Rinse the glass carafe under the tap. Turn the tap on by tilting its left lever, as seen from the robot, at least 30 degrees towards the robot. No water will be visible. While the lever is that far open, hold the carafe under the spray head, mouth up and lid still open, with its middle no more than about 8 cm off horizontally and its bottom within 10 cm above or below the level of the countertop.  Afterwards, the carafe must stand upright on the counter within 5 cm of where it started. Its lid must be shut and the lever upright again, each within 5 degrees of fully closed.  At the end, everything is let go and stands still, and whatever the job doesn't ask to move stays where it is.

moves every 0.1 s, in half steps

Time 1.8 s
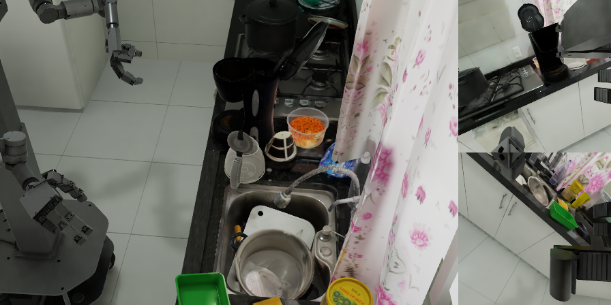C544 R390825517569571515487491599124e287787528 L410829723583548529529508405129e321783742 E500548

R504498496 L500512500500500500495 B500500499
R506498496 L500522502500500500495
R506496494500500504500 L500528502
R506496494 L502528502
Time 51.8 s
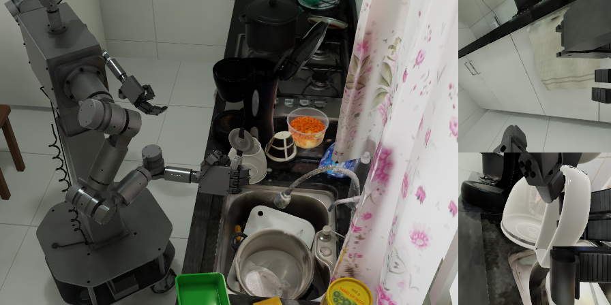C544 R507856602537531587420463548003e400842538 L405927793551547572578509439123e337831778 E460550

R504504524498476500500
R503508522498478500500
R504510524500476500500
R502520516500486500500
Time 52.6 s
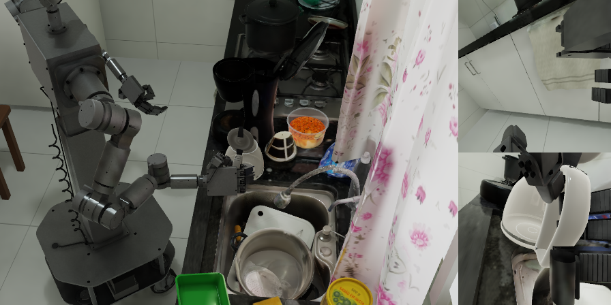C544 R508861607522532592413463534003e406840532 L405927793551547572578509439123e337831778 E460550

R500508500500500500519e487504508
R500504498500500500519e485502506
R497502496498500500532
R497502496498500500520
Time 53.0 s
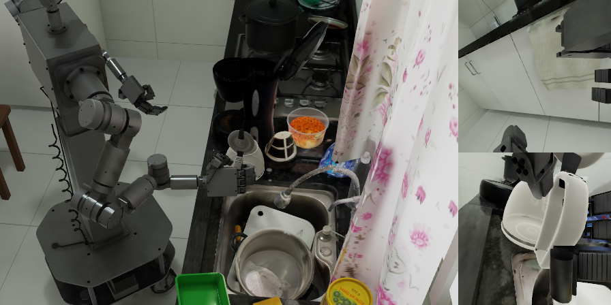C544 R508861606523531592413464534029e405840533 L405927793551547572578509439123e337831778 E460550

R500502498500500500528
R500502498500500500522
R498502498500500500530
R498502498498500500522
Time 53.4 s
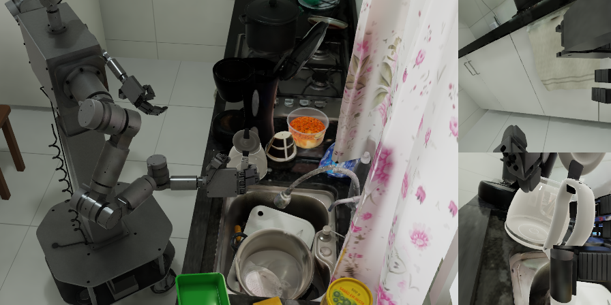C544 R508860605524530592413464534066e404840532 L406927793551547572578509438123e337831778 E460550

R494500489498500500511
R491496479
R490496475e478488485
R493496479e478490489
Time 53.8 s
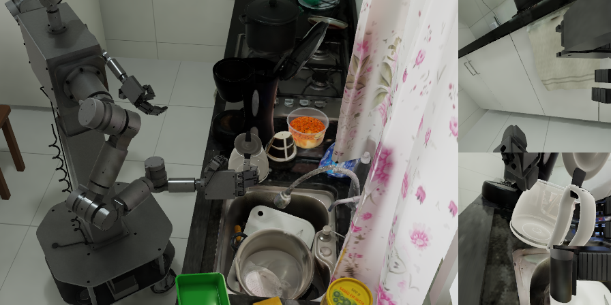C544 R506860602523531592413464534073e401838529 L406927793551547572578509438123e337831778 E460550

R490486473496502499500
R487474468493504497500
R490454473486512490512
R493438483478518485512
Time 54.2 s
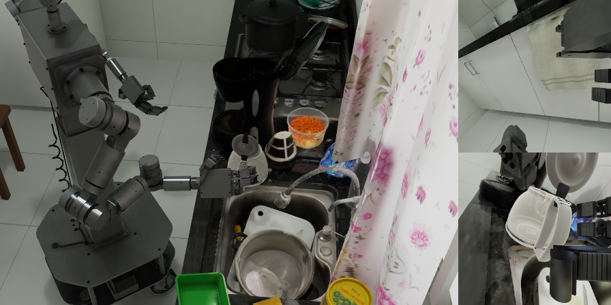C544 R504852596530538588414472542081e397836528 L406927793551547572578509438123e337831778 E460550

R496430488478518485515
R496430488479518485510
R497460492488512490505
R497490496
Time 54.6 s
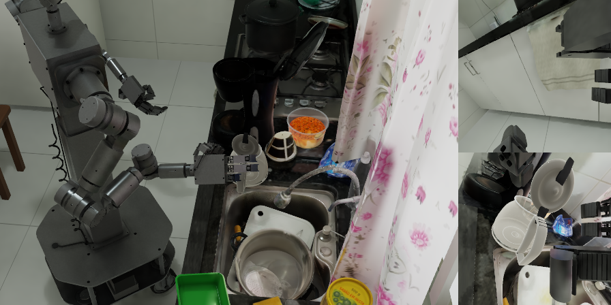C544 R503840594543544579417485553092e392838533 L406927793551547572578509438123e337831778 E460550

hold
hold
R507498493488510504507
R514492484479520505507
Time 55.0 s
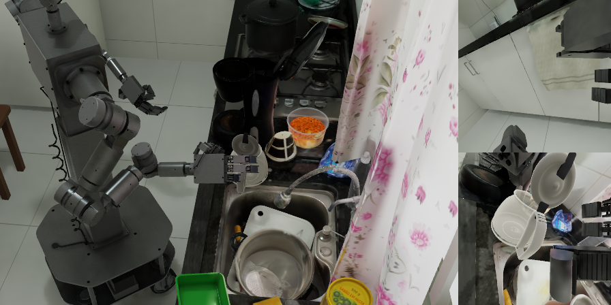C544 R504841593546550573420487558096e392839535 L406927793551547572578509438123e337831778 E460550

R510490488488512504500
R510492488486514504508
R514492484479520505508
R508492489488514502505
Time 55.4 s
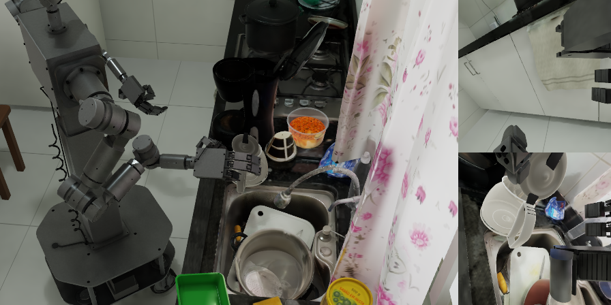C544 R507839590552560561428493569104e392842543 L406927793551547572578509438123e337831778 E460550

R508492489486514502508
R513490482479520505508
R511490490488514502500
R509494493486514502508
